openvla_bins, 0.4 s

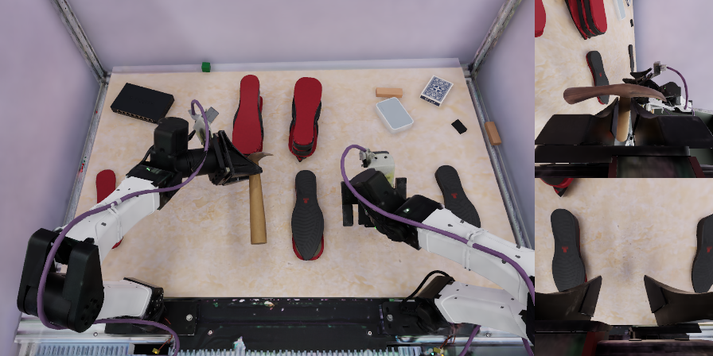R 235 74 946, 3 -21 98, 100 -6 -5, 86. L -32 -18 883, 86 -15 48, 42 -33 -85, 22. Camera 956, -3 -49 -87

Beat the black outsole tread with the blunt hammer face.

52 109 146 133 128 130 253 73 123 160 98 34 156 0
